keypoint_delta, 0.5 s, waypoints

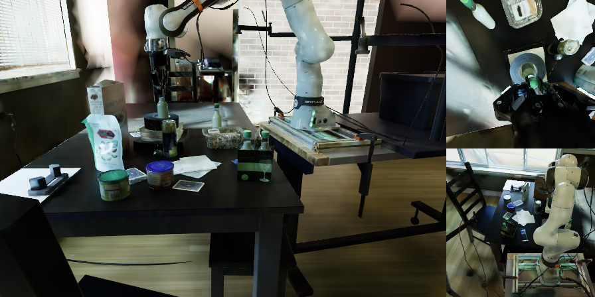R -273 161 1283, 2 100 -1, -20 0 -98, 26. Camera 402, 0 32 95, 100 0 0

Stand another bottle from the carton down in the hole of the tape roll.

R498507500491501475502501526
